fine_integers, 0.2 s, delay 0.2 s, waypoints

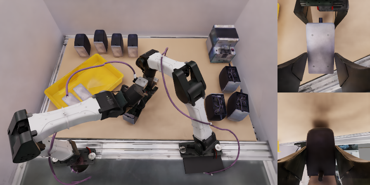R 254 -26 64, -43 26 -87, -54 -84 2, 61. L 195 10 146, 56 -31 -77, -52 -85 -3, 60. Camera -117 -5 842, 47 -2 -88, -6 -100 -1
25400,-2619,6366,-27952,8284,7579,6116,19492,1011,14631,27059,-7785,9882,6041

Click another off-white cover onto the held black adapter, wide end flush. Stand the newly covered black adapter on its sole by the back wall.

25360,-2618,6406,-27915,8194,7422,3970,19633,867,14455,27056,-7772,9912,4008
